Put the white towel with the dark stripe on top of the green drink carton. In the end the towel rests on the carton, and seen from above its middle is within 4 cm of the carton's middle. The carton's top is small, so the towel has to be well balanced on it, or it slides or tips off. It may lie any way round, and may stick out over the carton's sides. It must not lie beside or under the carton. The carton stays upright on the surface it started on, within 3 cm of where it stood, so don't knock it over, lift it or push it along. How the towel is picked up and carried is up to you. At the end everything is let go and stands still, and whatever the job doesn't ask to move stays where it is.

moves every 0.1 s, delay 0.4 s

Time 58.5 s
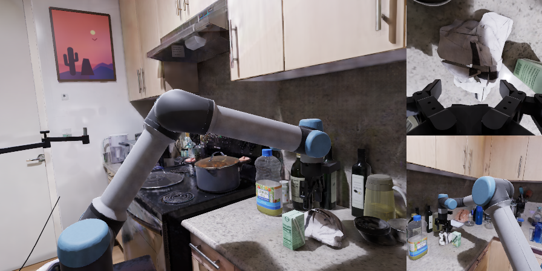C507 R592600469500600500426500433085

hold
hold
hold
hold
hold
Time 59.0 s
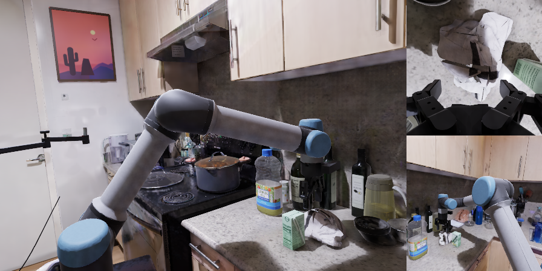C507 R592600469500600500426500433085

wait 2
R499501500
R499502499
R498502499500499500500
R497503499
R497503498500498500500
R496504498
R496504498500498500500
R496504497
R496504497500498501500
R497504497
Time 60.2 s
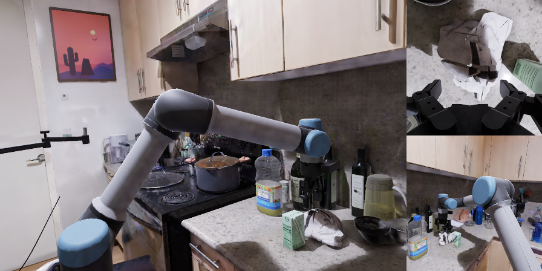C507 R591600469501600500426501433085

R497504498500498501500
R496504498
R496505498500498500500
R496505498
R497505498
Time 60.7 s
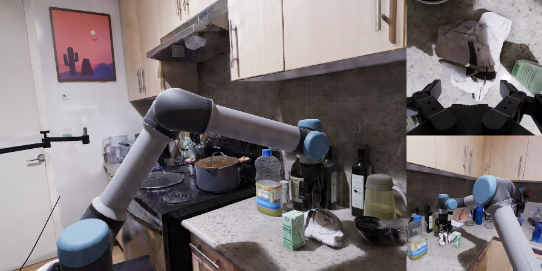C507 R590601469500600500427501431085

R497505498500498500500
R498505498
R498506499
R499506499
R499506499
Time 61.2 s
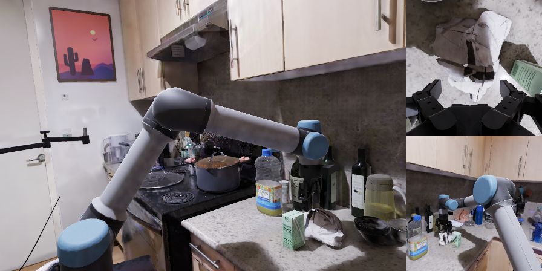C507 R590602468500600500429501430085

R499507499
R499507499
R499508499
R499508499500499501500
R499509499
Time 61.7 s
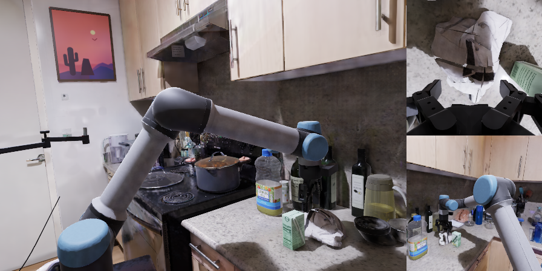C507 R589602468501600500430501429085

R498509499
R498509499
R498509499
R499510500
R499510500
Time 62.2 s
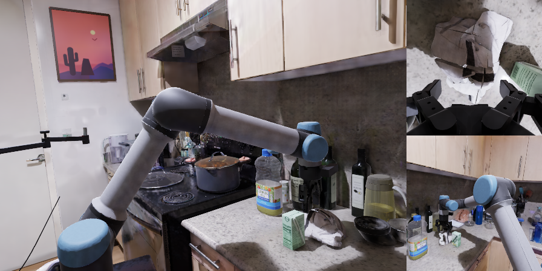C507 R590603468501600501430501429085

R499511500
R499511500
R498511499
R498511499
R498511499
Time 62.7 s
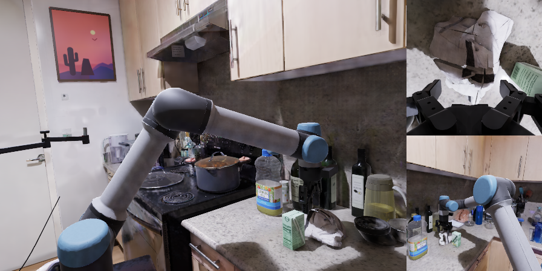C507 R589604468501600501430501428085

R498511499
R499511500
R499511500
R499511500
R499510500
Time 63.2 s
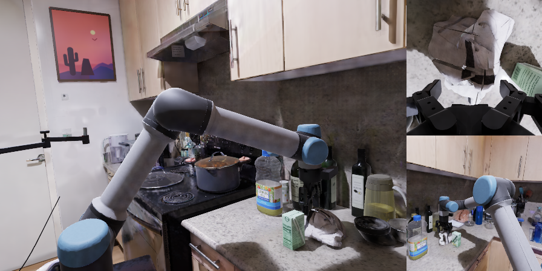C507 R589605468501600501430501428085

R498510500
R498510499
R498510499
R498510499
R498510499
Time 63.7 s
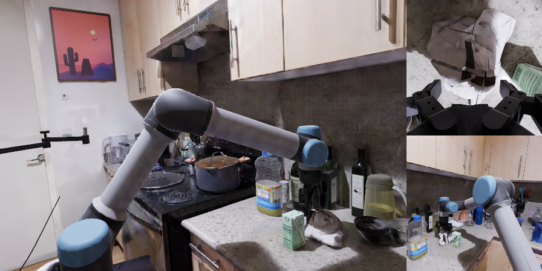C507 R589606468501600501430501428085

R498511500
R498511500
R498511500
R498511499
R498511499
